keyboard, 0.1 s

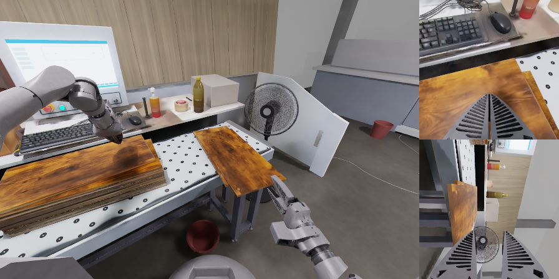R 247 493 466, -21 -4 98, -1 -100 -4, 59. L -436 436 687, -16 85 51, 96 0 29, 0. Base. Camera 615, 0 53 85, 100 0 0

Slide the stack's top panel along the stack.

B 0 5 0.0
